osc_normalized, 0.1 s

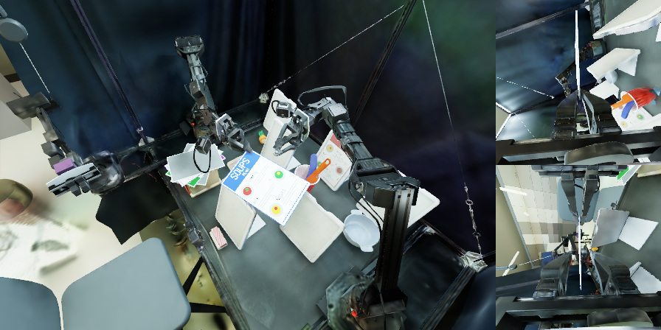R 16 -24 321, -96 -4 -27, 26 15 -95, 35. L -48 24 312, 7 -99 -14, 26 15 -95, 1. Camera -306 -332 772, 37 53 -77, 82 -58 0

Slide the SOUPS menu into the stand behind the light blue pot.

[-0.110, -0.005, -0.035, 0.000, 0.000, 0.000, -0.18, 0.000, 0.000, 0.000, 0.000, 0.000, 0.000, 1.00]
